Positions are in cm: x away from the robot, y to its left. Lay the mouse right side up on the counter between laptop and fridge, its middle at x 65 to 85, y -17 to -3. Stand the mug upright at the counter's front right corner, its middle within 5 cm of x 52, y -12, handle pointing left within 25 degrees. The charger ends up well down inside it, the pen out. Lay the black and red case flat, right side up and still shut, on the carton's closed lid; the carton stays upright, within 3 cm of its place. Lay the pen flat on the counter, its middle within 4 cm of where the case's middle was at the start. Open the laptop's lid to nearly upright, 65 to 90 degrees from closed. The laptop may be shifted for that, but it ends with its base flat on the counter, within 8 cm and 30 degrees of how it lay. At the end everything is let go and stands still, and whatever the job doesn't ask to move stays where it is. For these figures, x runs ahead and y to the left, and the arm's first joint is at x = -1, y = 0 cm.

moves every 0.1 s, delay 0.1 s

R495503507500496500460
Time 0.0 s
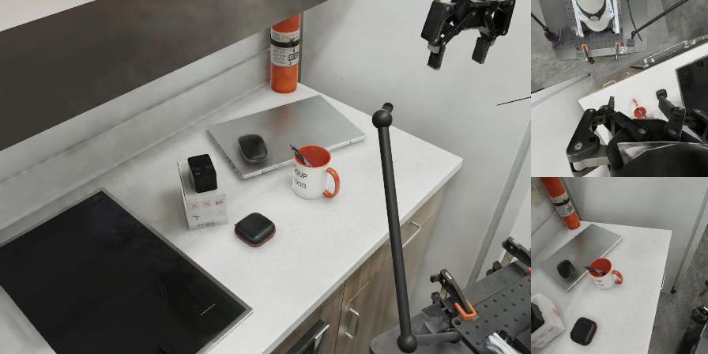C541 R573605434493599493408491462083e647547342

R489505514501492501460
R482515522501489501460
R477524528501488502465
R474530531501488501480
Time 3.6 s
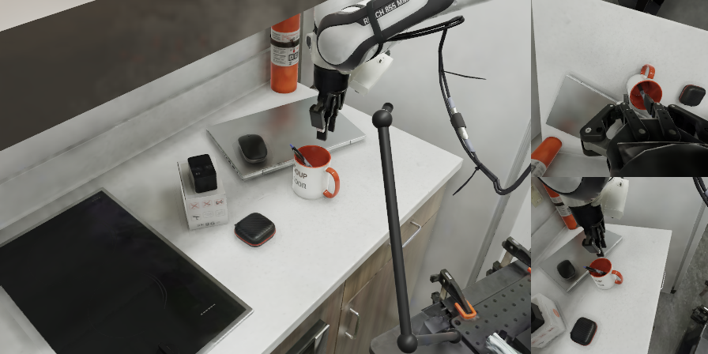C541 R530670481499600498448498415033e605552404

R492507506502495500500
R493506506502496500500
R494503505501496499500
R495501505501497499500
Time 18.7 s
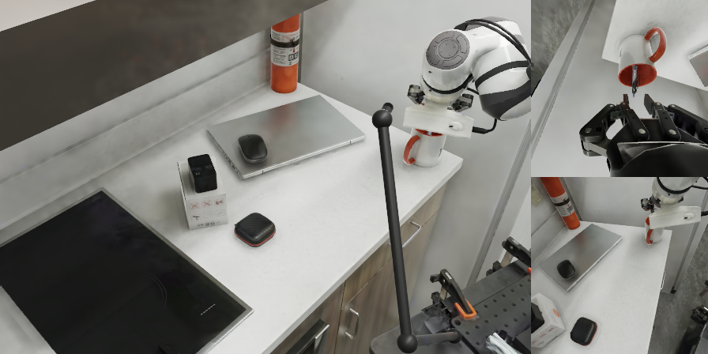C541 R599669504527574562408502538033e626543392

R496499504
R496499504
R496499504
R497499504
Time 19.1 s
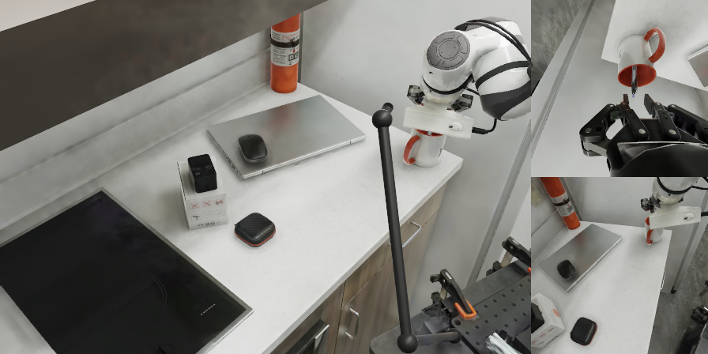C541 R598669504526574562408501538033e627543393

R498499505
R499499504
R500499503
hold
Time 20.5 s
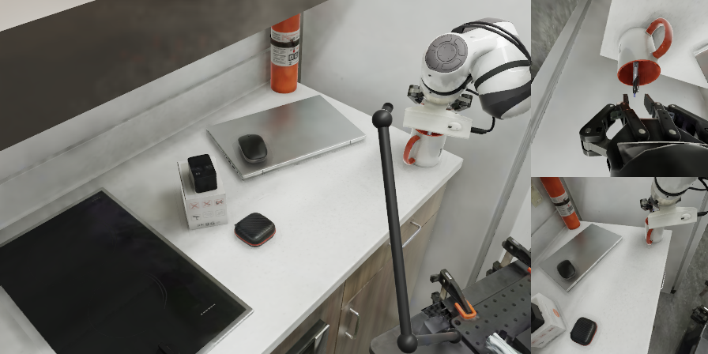C541 R600671508528573563408502539033e634545400

R500516509499501502500
R499512505
R499510504
R500509504
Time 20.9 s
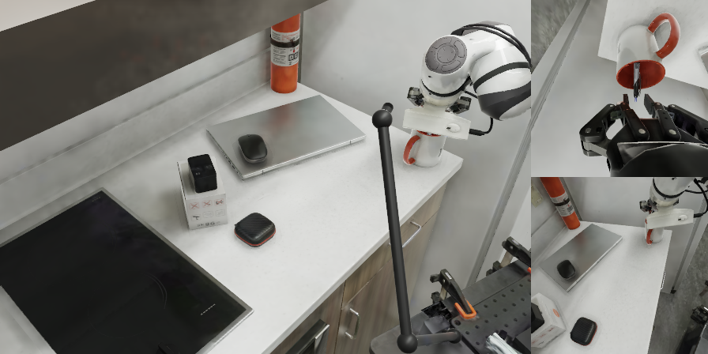C541 R601675511527574562408501539033e640548406

R500509505
R501511505
R500510503
R499509502
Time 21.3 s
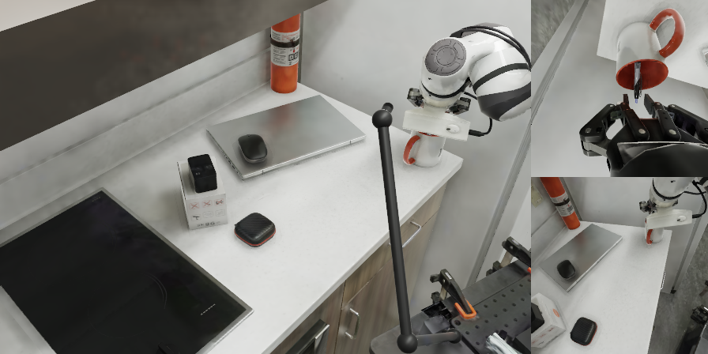C541 R602676513527573562408501539033e641550408

R498506500
R498505500
R499504499
R499504499
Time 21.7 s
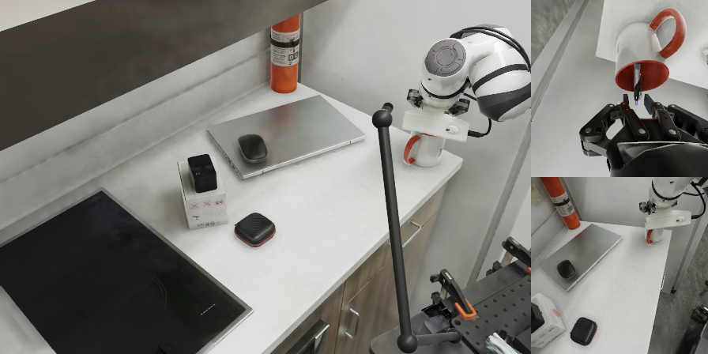C541 R602677513527574562408500539033e642550410

R499503499
hold
hold
hold
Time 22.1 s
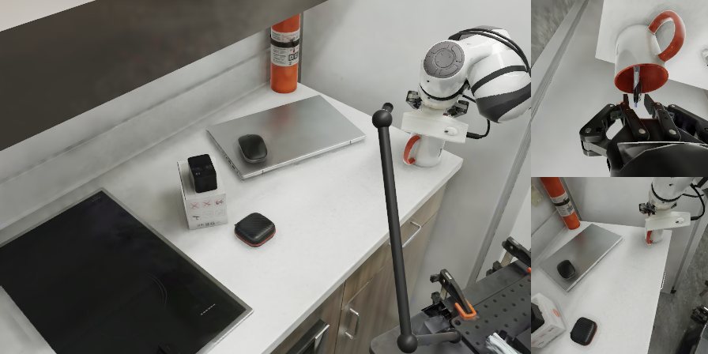C541 R601678513527574562408500540033e642551410

hold
hold
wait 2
R500500500500500500467
R500500500500500500467
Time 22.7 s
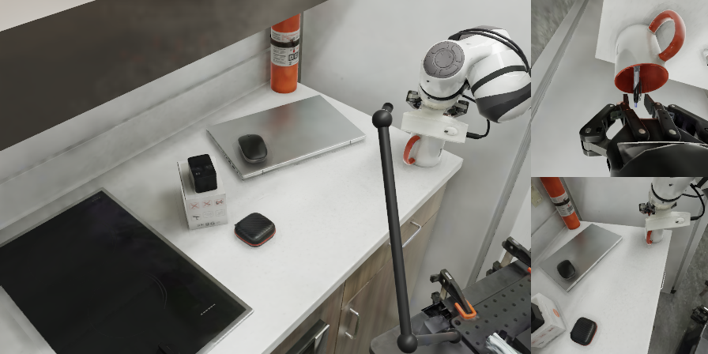C541 R602678513527574562408500540033e642551410

R500500500500500500467
R500500500500500500482
R500500500500500500487
R500500500500500500487
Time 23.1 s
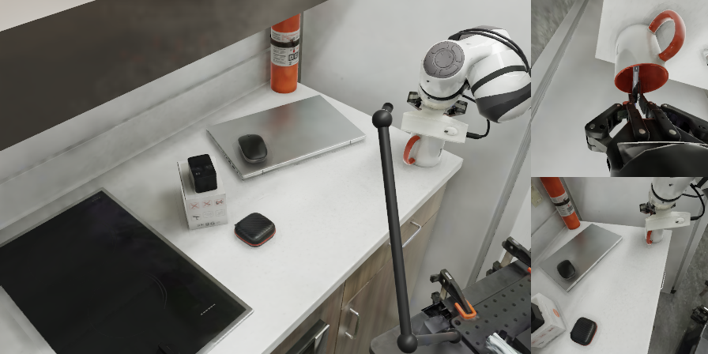C541 R602678513527574562408500540013e642551410

R500500500500500500487
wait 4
R501496501
R502493503
R503485507
R505477510
R507469512498500501490
R509462513496500501490
R510458514489499503490
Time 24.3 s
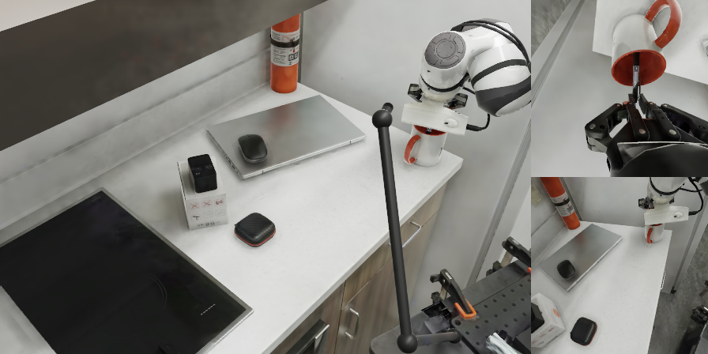C541 R602674517526575561409499541013e642550409

R510458513484499505490
R509460513481498507490
R507463513481498508490
R504471510484498507490
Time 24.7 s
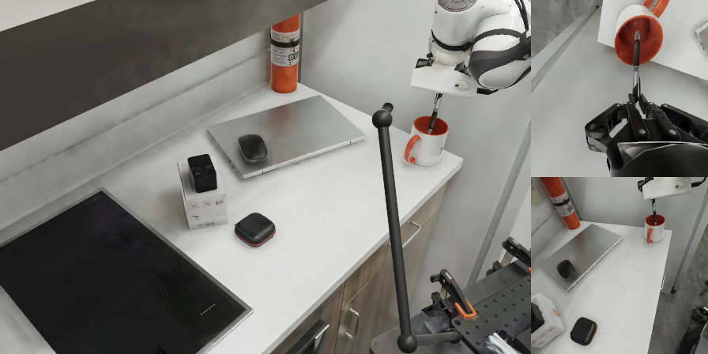C541 R606664522522585547409500541013e643548405

R502478507486498506490
R487484497486495504490
R475487489486490503490
R463495482487488502490
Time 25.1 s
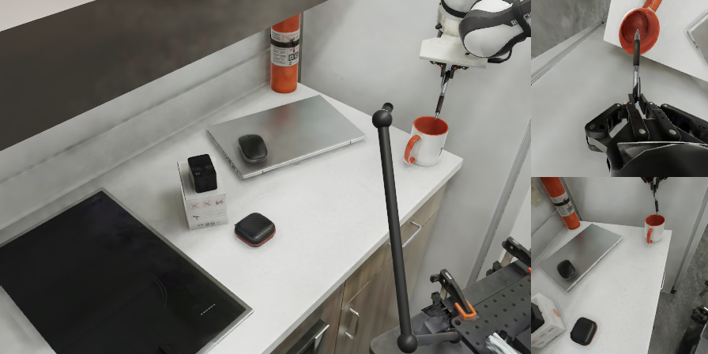C541 R607657524519591536408503540013e645549405

R456501478488487502490
R454506476489488501490
R452510475489488501490
R452512476489488501490
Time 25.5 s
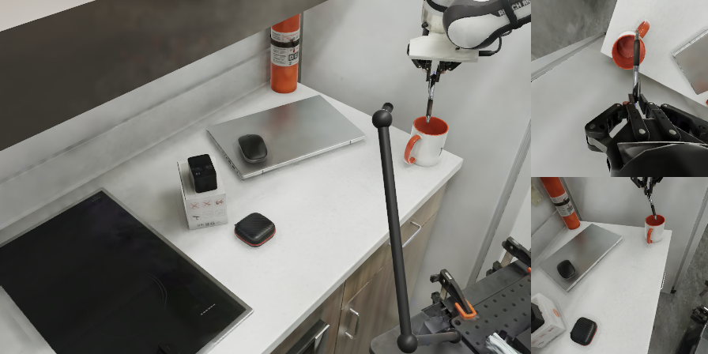C541 R596657518516594529405507529013e646550407

R452513476489488501490
R454514477489489502490
R455515478489489502490
R456516479489489502490
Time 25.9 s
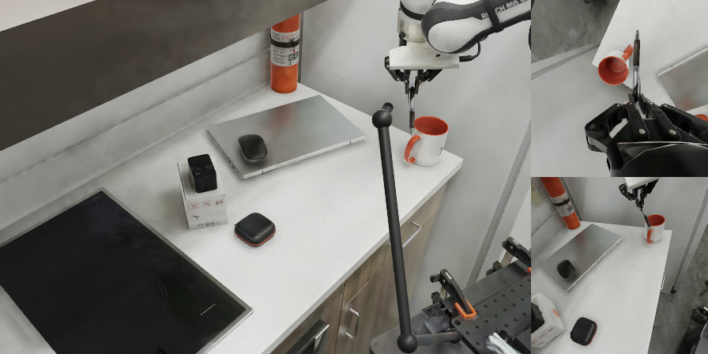C541 R582662511515596523402510518013e645553412

R469511486492492502490
R468512486492492502490
R467512485492491502490
R462514482491490501490
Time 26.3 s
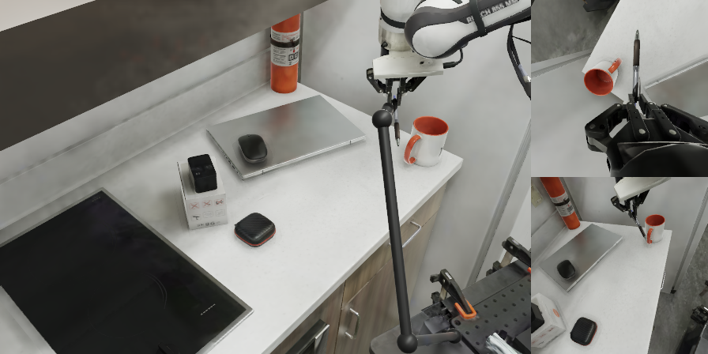C541 R571667505512598517401511509013e643556419

R457516480491489501490
R455517480491489501490
R455518480491488501490
R457518481491488502490
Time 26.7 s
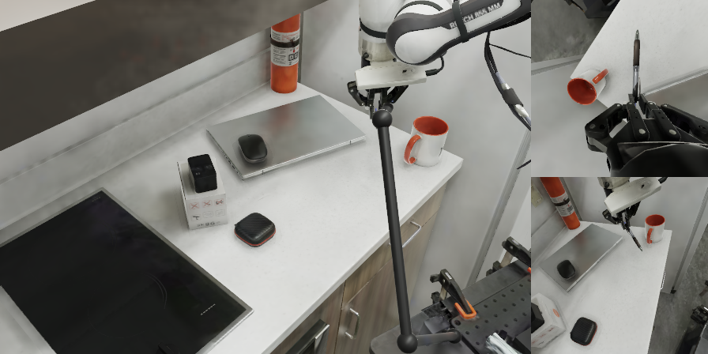C541 R558672498511599511401511500013e640561425

R458519482491488502490
R458519483491488502490
R458520483492488502490
R457520484492488502490
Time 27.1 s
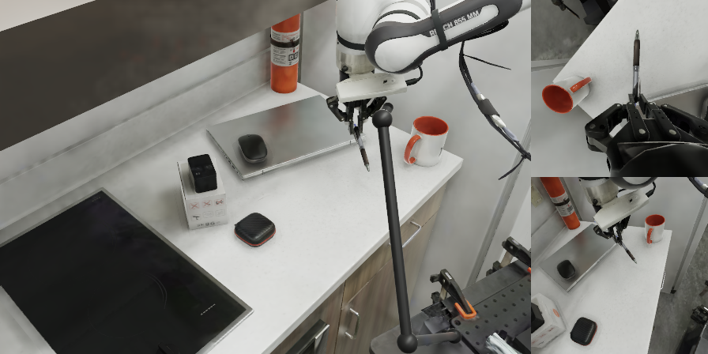C541 R548677493510599505401510491013e636566431

R457520483492488502490
R457520483492488502490
R457521484492488502490
R458521484492488502490
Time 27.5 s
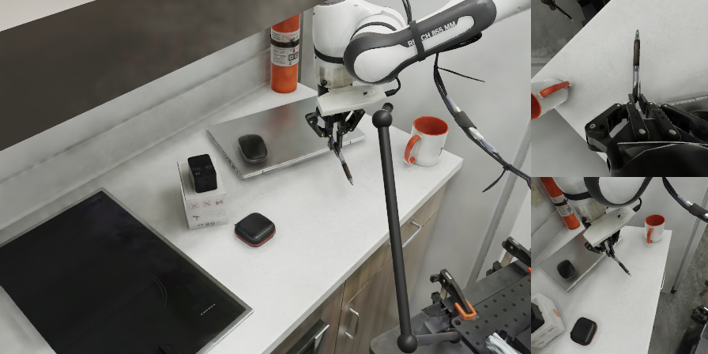C541 R536684486508600499402508480013e630573437

R459523485492487503490
R462523486492487503490
R467520488493489503490
R475520492494490503490
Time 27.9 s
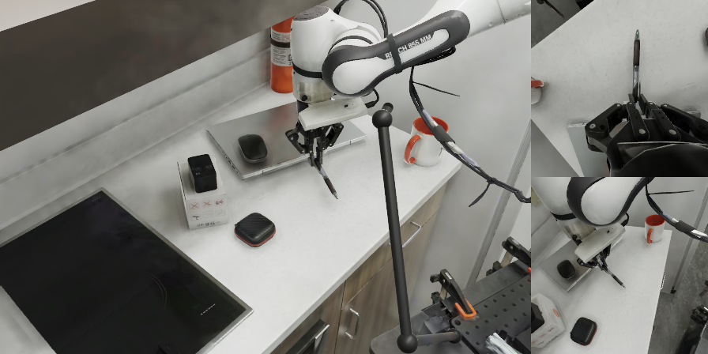C541 R523693480507599492405504469013e622582442

R482518496495492503490
R487516499495493502490
R490513500496493502490
R492507501497494502490
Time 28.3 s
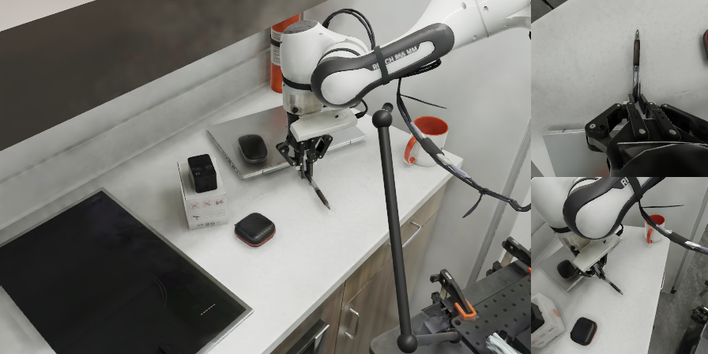C541 R520698479506599489407502464013e619587444

R493505501498496502490
R495504501499497501490
R496504502500497501490
R496505501500497501490
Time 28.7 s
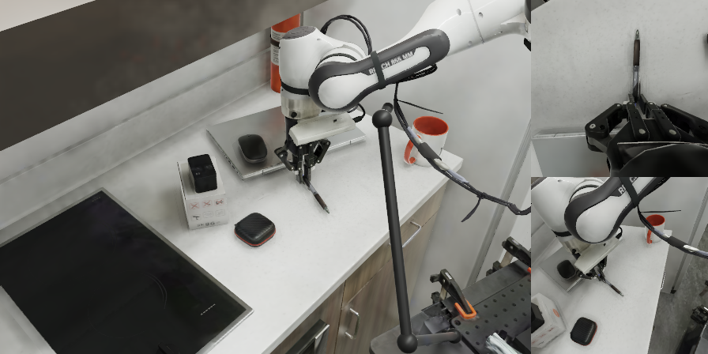C541 R519702479506599487407501463013e618590446

R495506501500497502490
R494504501500497502490
R493502502500497502490
R492499502500498503490
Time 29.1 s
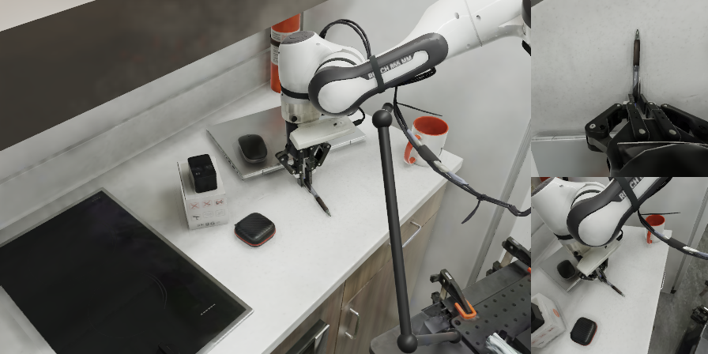C541 R520704478507599487407502462013e618591446

R493499502500498503490
R493499502500498503490
R493499502500498503490
R494499501499498502490
R496500501
R497500500
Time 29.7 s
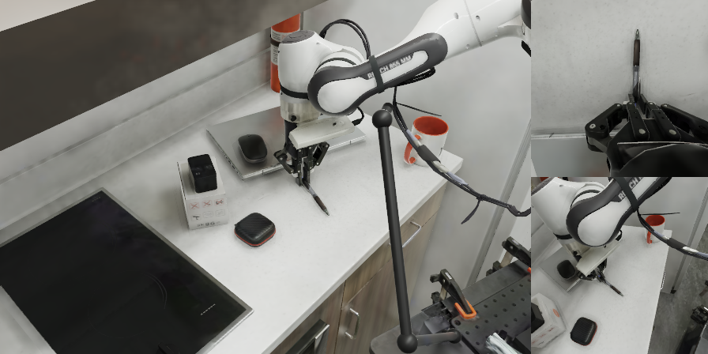C541 R519703479506599488408501461013e618591446

hold
hold
hold
hold
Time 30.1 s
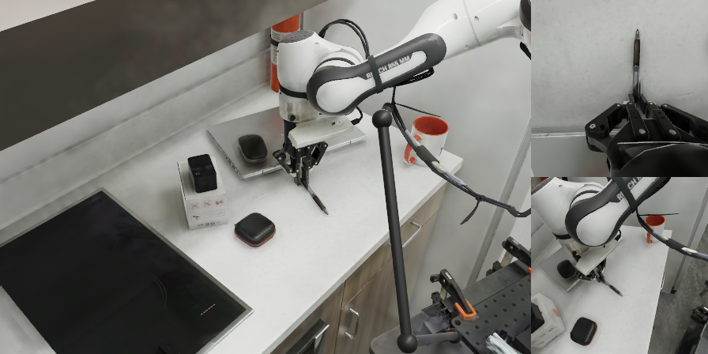C541 R518704479506599487408500460013e617592446

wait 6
R500499499500500500520
R501499499500500500520
R501498499500500500520
R501498499500500500512
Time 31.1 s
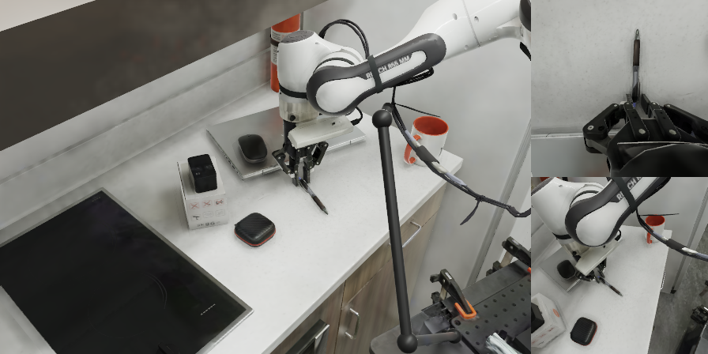C541 R518704479505599487408500461027e617592446

R501484500
R501470500
R490455494505501504540
R482443487510503506540
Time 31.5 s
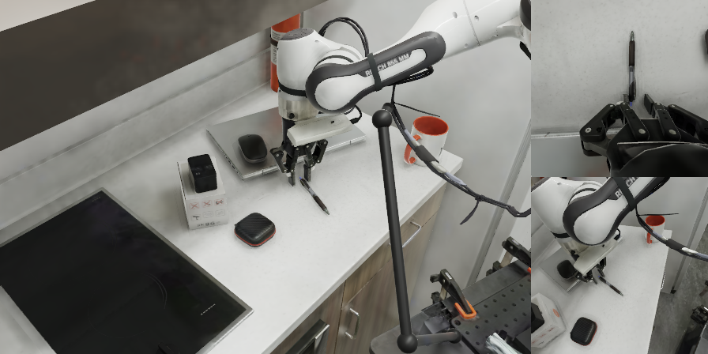C541 R516701479504599486408498461034e617591446

R473440478512505509540
R468444470514506510530
R471455470512506508518
R474466473511505507506
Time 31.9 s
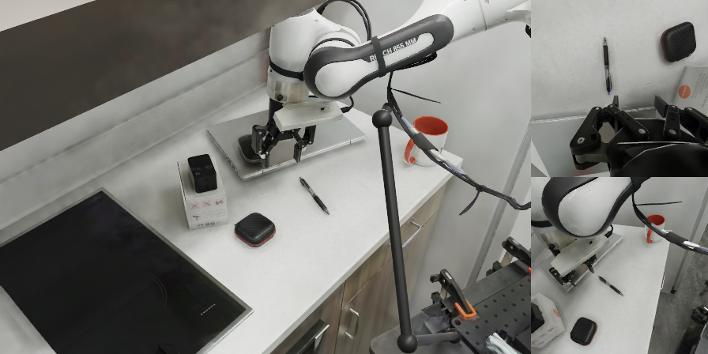C541 R504685473492600494407491464072e618583442

R476473479510505506500
R474478481509504505500
R471479481508504504500
R470479482508504503500
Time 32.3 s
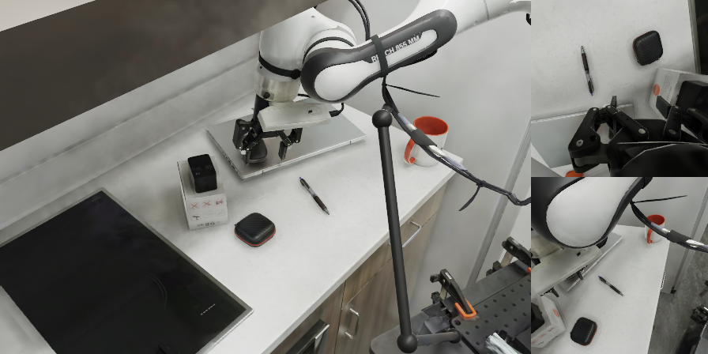C541 R493677464485599500407486467076e614578438

R467479482508503502500
R464478484507503501500
R464478485507503501500
R467481488506503498500
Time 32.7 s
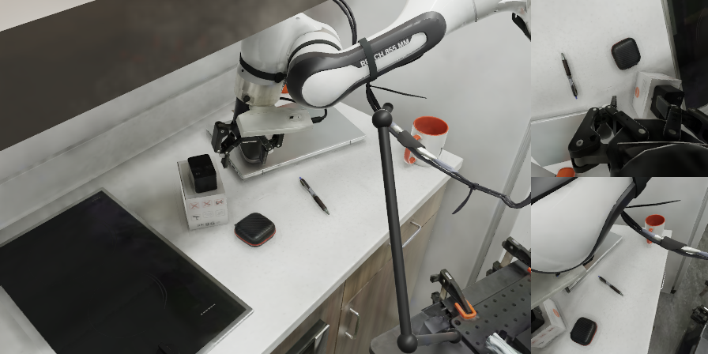C541 R483672457482598502407484467076e609577436

R471485491505503496500
R475488494504503495500
R478491496503503496500
R483494497502503497500
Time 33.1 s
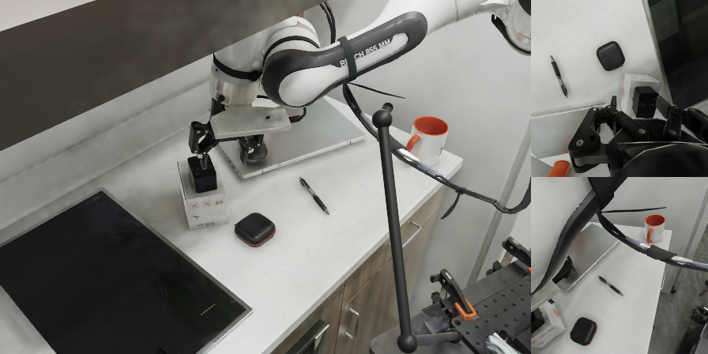C541 R473667451485599505406488467076e600578432

R487500499501504497500
R490505500500504497500
R492507501500504497500
R492507500500503497500
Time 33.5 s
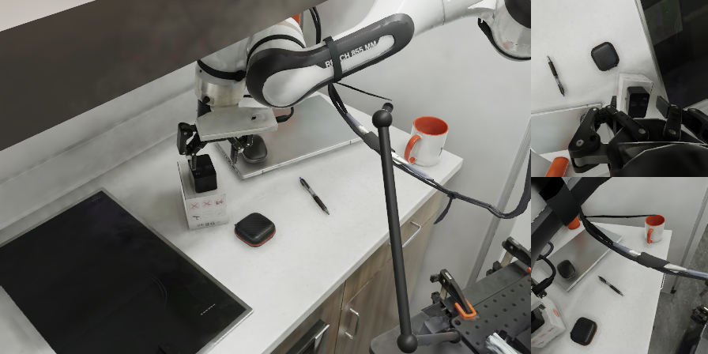C541 R469667449487599506406490467076e595579430

R492507500500503497500
R492506500500503497500
R493505501501503498500
R495503502501503498500
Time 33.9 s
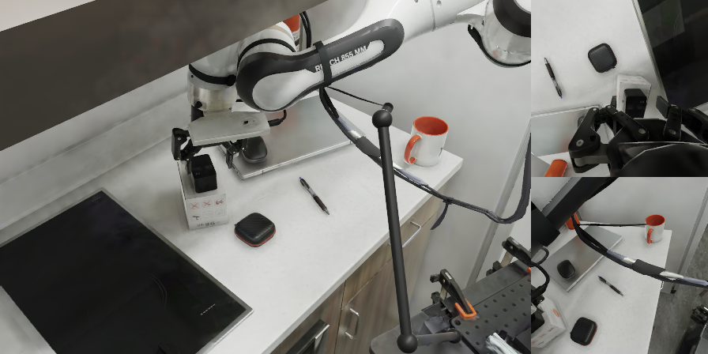C541 R467669448489599505406492468076e592581430

R497502504501503499500
R499501505501503499500
R500500505501503499500
R501500505501503499500
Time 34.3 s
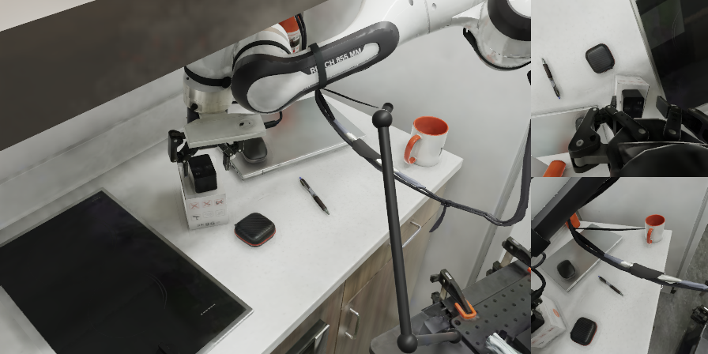C541 R466669448490599505406492468076e590582429

R501501504501503499500
R500501504
R500501503
R499500502
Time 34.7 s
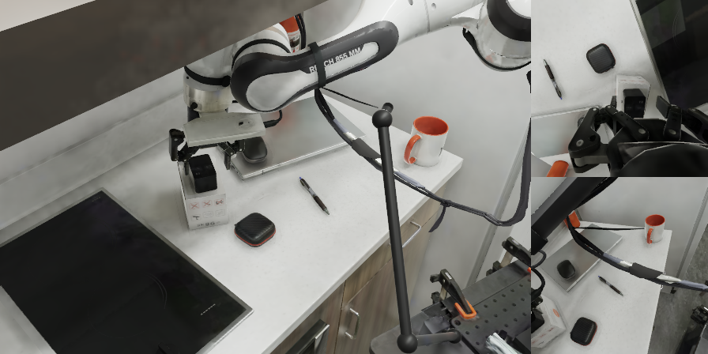C541 R466669448491599505405493470076e590582429

R499500502
hold
hold
hold
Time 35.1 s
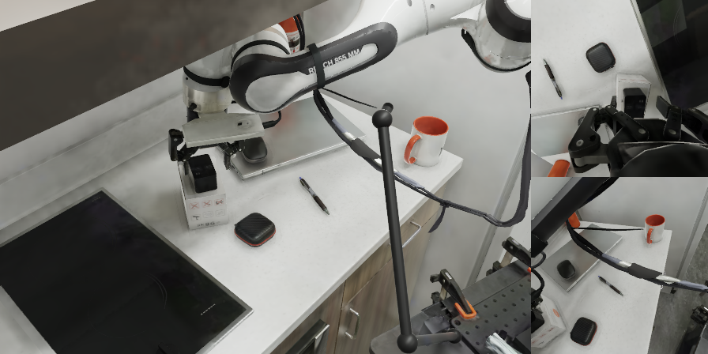C541 R466669449491599506405493470076e590583430

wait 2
R499506499
R499512499
R499514499
R498516499500499500500
